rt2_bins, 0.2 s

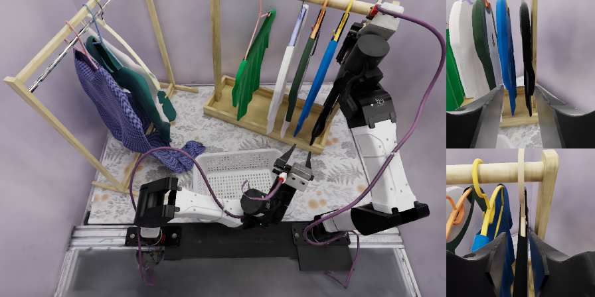R 371 -316 535, 89 -44 9, -44 -90 -4, 29. L 140 -167 375, 80 -47 38, -49 -87 -4, 40. Camera -191 30 943, 52 2 -86, 0 -100 -2

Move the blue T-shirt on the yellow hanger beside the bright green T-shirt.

0 119 122 132 145 123 142 173 142 125 125 128 128 130 141
